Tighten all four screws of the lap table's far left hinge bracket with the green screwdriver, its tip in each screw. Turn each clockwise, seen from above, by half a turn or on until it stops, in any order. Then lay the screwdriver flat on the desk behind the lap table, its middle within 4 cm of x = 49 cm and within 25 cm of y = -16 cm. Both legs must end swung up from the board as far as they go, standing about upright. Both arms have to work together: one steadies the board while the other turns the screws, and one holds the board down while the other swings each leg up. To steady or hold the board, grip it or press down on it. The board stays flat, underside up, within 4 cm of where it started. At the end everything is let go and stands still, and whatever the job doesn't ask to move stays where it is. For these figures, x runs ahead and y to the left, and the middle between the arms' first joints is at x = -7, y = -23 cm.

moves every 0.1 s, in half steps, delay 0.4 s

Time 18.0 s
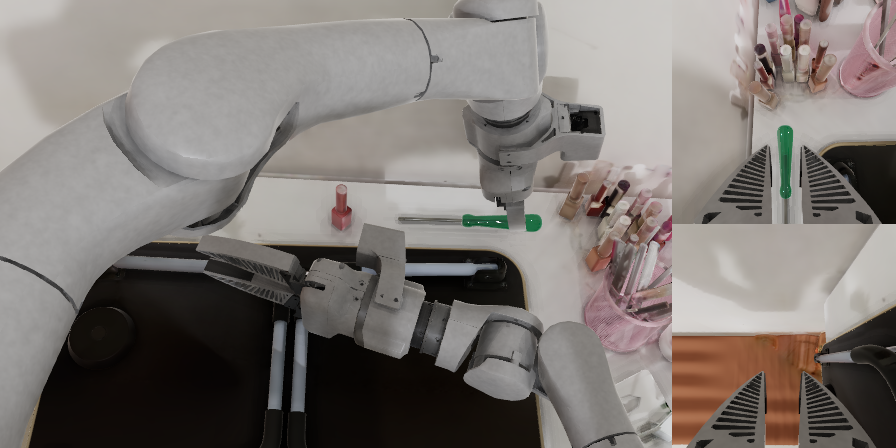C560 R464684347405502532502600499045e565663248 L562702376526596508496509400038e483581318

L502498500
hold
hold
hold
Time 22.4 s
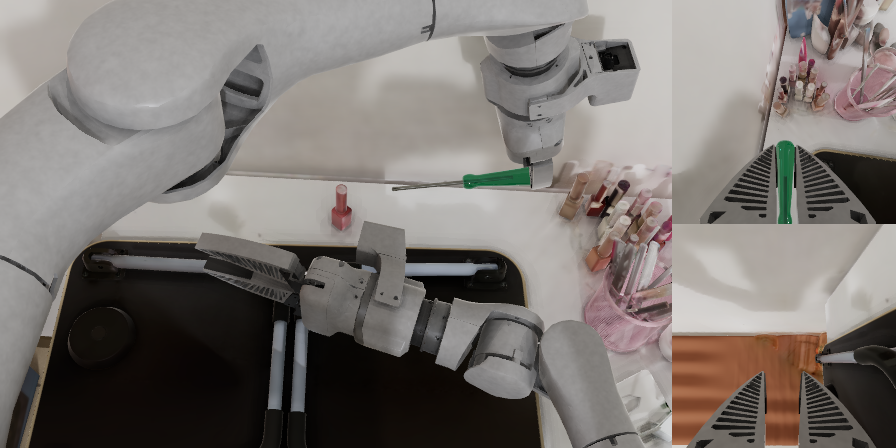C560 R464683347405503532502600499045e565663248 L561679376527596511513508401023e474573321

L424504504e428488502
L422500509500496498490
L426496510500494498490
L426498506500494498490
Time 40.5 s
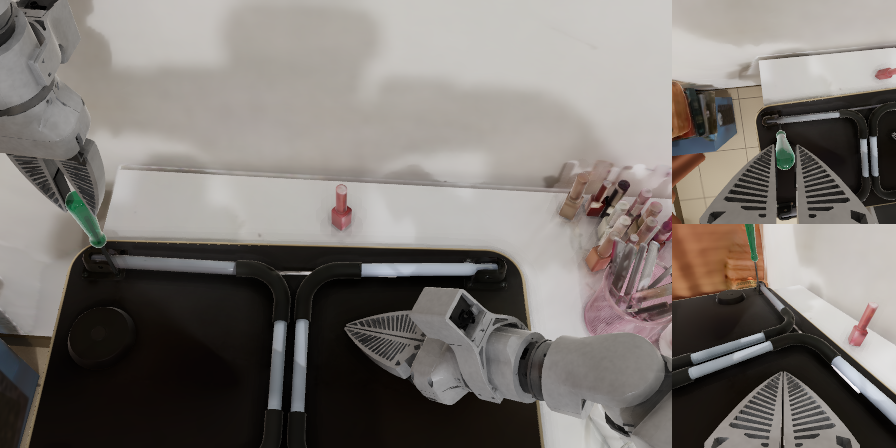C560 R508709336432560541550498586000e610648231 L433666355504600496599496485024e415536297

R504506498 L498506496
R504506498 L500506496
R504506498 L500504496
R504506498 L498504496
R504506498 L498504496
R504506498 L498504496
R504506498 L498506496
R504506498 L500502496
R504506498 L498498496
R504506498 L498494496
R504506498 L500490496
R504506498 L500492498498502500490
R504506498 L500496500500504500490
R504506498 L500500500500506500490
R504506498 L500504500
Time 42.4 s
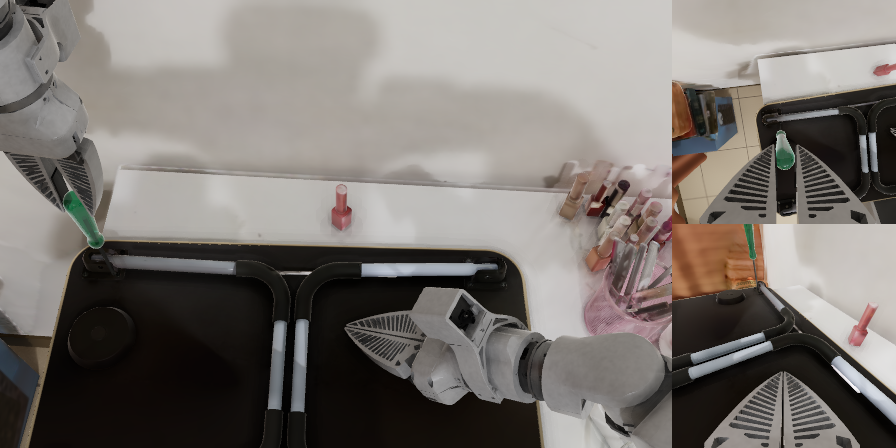C560 R508709336432560541550498586000e610648231 L433665354504600495598495483024e414536297

R504506498
R504506498
R504506498
R504506498
R504506498
R504506498
R504506498
R504506498
R504506498
R504506498 L498498504502500498490
R504506498 L498494504504500496490
R504506498 L500496502
R504506498 L502500500
R504506498
R504506498
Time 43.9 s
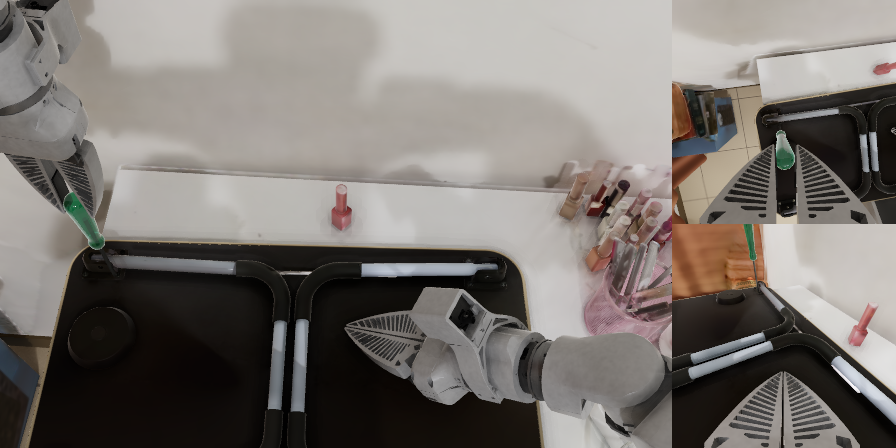C560 R508709336432560541550498586000e610648231 L432666354504600496598495482024e414536297

R504506498
R504506498
R504506498
R504506498
R504506498
R504506498
R504506498
R504506498
R504506498
R504506498
R504506498
R504506498
R504506498
R504506498
R504506498 L500502500
R504506498
R504506498 L500502498
R504506498 L500504498
R504506498
R504506498
R504506498
R504506498 L498502500
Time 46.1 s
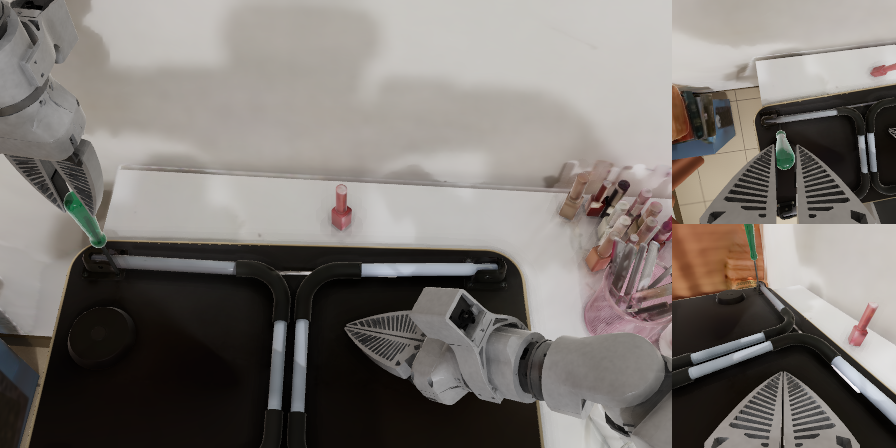C560 R508709336432560541550498586000e610648231 L433666355506600497598494482024e412536296

R504506498
R504506498 Le508496504
R504506498 Le508494504
R504506498 L498500502
R504506498
R504506498
R504506498 L500502500
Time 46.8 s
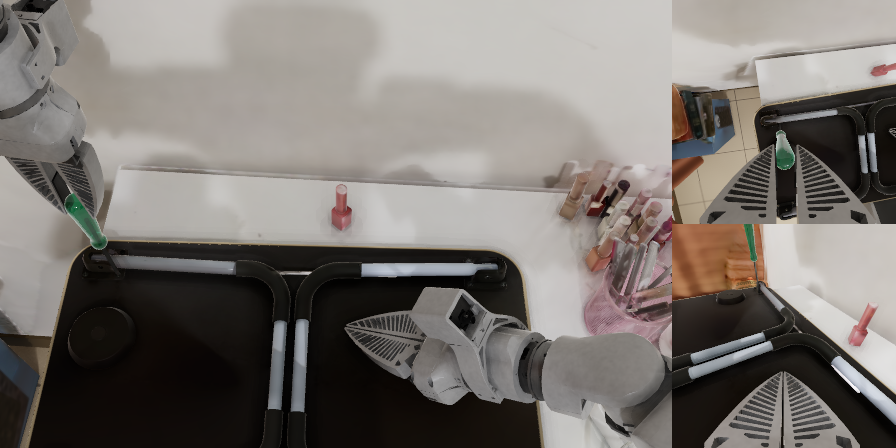C560 R508709336432560541550498586000e610648231 L433666354506600496598494482024e412536296

R504506498
R504506498
R504506498
R504506498
R504506498
R504506498 L500502500
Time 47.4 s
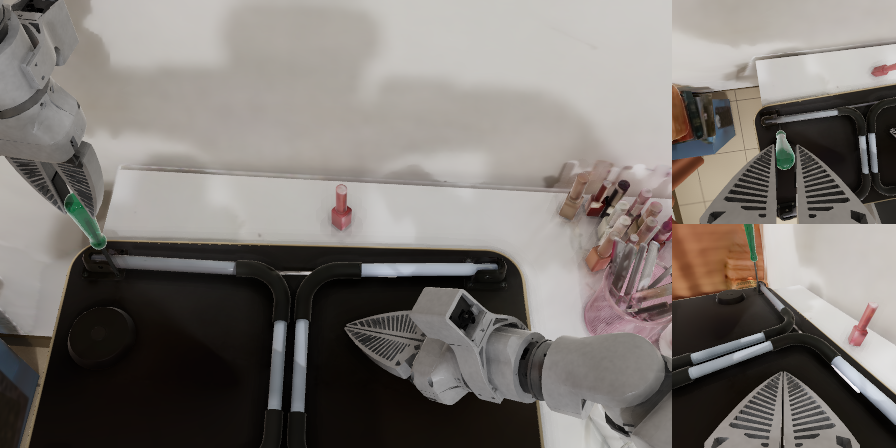C560 R508709336432560541550498586000e610648231 L433667355506600497598494482024e413536296

R504506498
R504506498 L500504500
R504506498
R504506498 L500504498
R504506498 L500504498
R504506498
R504506498
R504506498
R502506498
R504506498
R504506498
R504506498
R504506498
R504506498
R504506498
R504506498
R502506498
R504506498 L500500500500504502490
R504506498 L500502500500510502490
R504506498 L500502498498514502490
R504506498 L498502498498514500490
R504506498 L496502496498514500490
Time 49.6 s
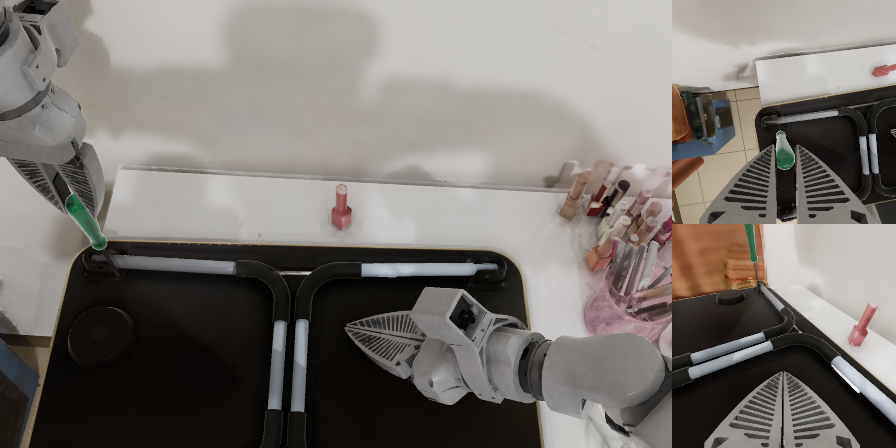C560 R508709336432560541550498586000e610648231 L433667355506600497598494482024e413536296

R504506498 L498502496498516500490e508496504
R504506498 L498502496498516502490e514490503
R504506498 L498500496498516502490
R504506498 L498500496500516502490
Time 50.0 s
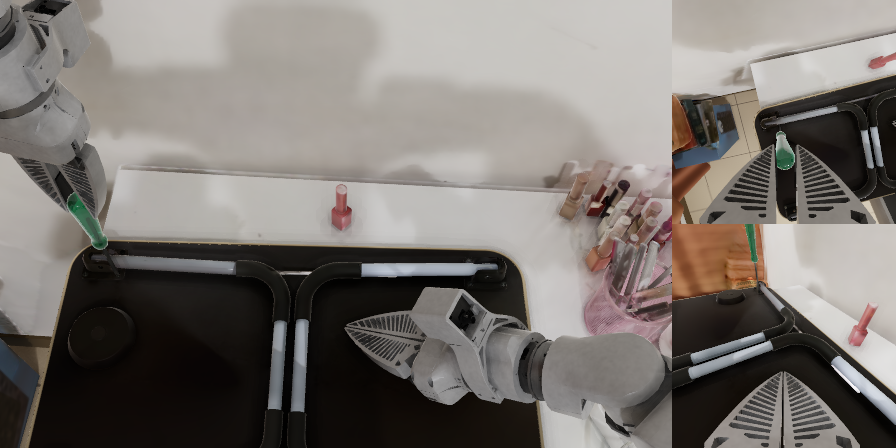C560 R508709336432560541550498586000e610648231 L433667355505600496596495473024e413537297

R502506498 L496502494498516502490
R502506498 L496502496498516500490e518484501
R504506498 L496502496498514500490e526478502
R504506498 L498500496500514502490
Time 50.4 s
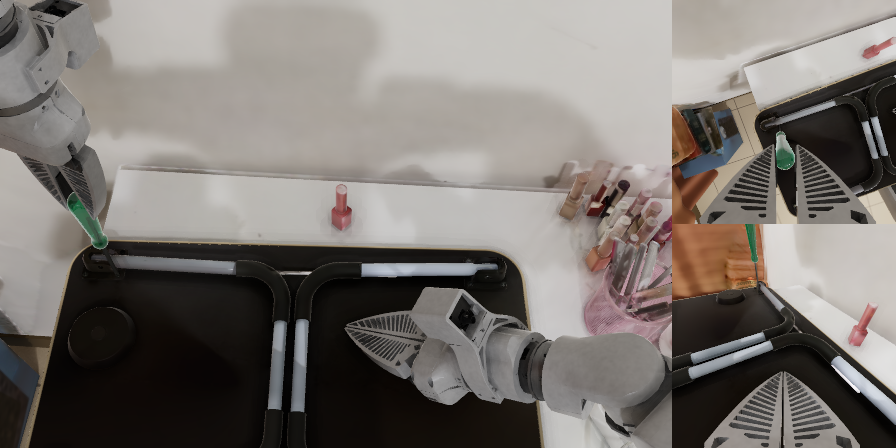C560 R508709336432560541550498586000e610648231 L433667355504600495592495462024e414536298

R504506498 L498500496500514502490
R504506498 L498500496500514502490
R504506498 L498502498500514502490e520484503
R502506498 L498502498498514502490e526482502
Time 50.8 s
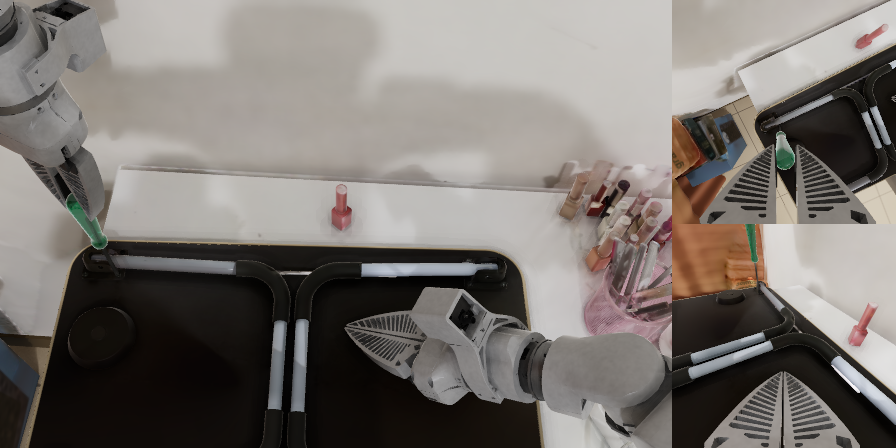C560 R508709336432560541550498586000e610648231 L433667355504600495588494453024e416535298

R502506498 L498500500500514502490
R504506498 L498502498500512502490
R504506498 L496502498500512502490
R504506498 L496500498498514502490
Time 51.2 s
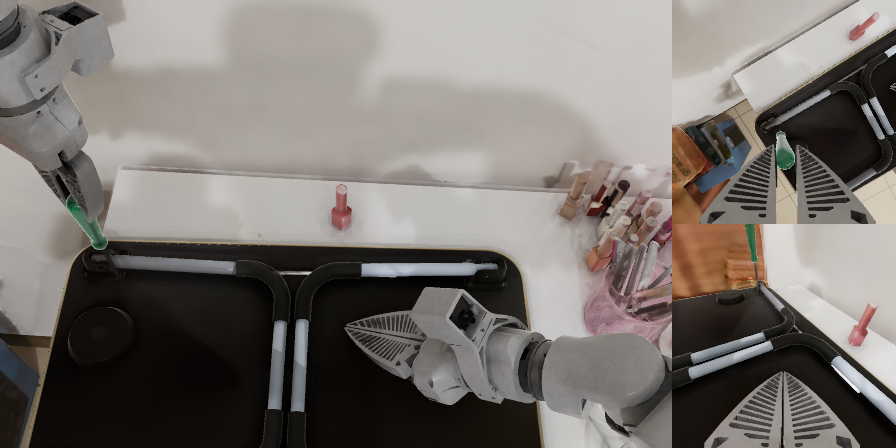C560 R508709336432560541550498586000e610648231 L434667355502600494583495445024e418533297

R504506498 L496500498498514502490e512492499
R504506498 L498502498500514502490
R502506498 L500502500500514500490
R502506498 L498500500500514500490
